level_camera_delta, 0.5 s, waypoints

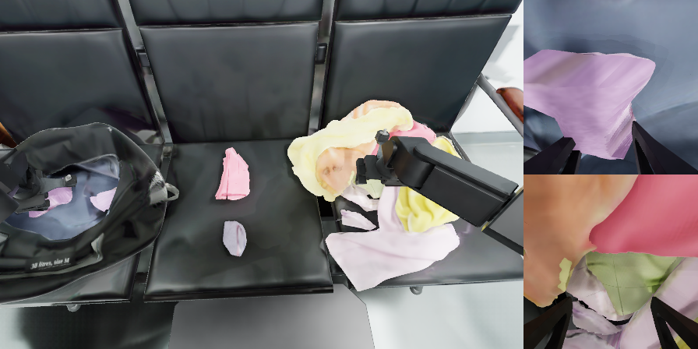R 306 568 314, 0 100 10, 100 0 -7, 78. L -634 610 277, -34 94 5, 37 19 -91, 47. Base. Camera 649, 0 86 51, 100 0 0

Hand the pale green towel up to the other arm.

R517509497500500501509 L501501502501500499456 B500500500
